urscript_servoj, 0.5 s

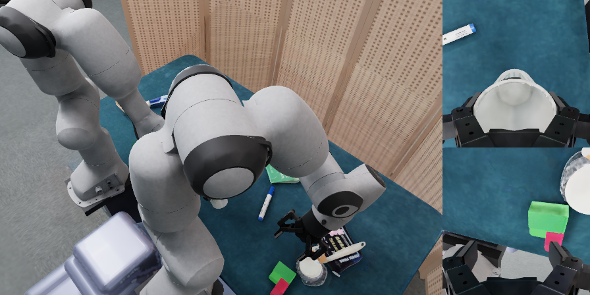R joints -5 0 -21 -148 -3 116 -79, 258 -389 123, -50 20 -85, 9 -96 -28, 76. L joints -30 -4 -34 -159 -64 168 40, 220 -110 122, 1 -35 -94, -100 -4 1, 66. Camera -122 -538 1010, 41 48 -77, 76 -65 0
servoj([-0.0933, -0.0019, -0.3662, -2.5915, -0.0471, 2.0264, -1.3840]) # right
rq_move(27) # right
servoj([-0.5190, -0.0733, -0.5960, -2.7771, -1.1204, 2.9293, 0.7050]) # left
rq_move(56) # left

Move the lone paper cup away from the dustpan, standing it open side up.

servoj([-0.0852, 0.0723, -0.3462, -2.6508, -0.2805, 2.2129, -1.1436]) # right
rq_move(28) # right
servoj([-0.4651, 0.0843, -0.5649, -2.7269, -0.0144, 2.8903, -0.3053]) # left
